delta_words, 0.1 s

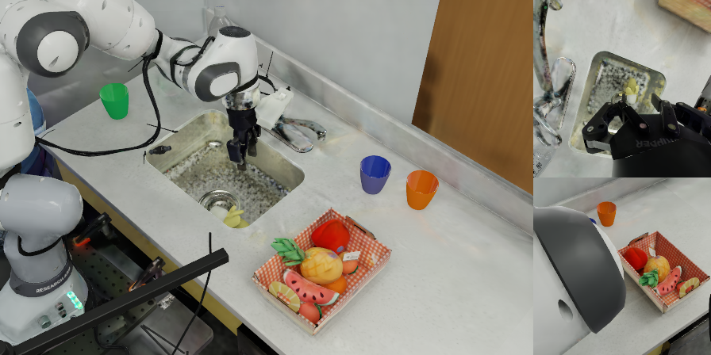R -46 1187 1090, 7 98 -18, -39 -14 -91, 58. Camera 1288, 0 75 66, 100 0 0

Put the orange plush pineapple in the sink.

R right 3 up 70 near 43 tipaway 6 ccw 2 tipright 2 close 1
